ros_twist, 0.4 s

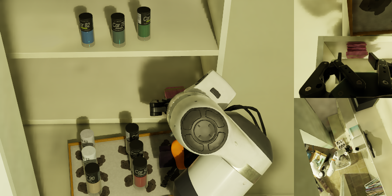R 694 -512 856, 65 -54 -54, 65 76 1, 63. Camera 169 65 1504, 57 -52 -63, -68 -74 -1

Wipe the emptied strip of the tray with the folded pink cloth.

twist: {linear: {x: -0.003, y: 0.000, z: 0.001}, angular: {x: 0.00, y: 0.00, z: -0.02}}
gripper: {position: 0.024}
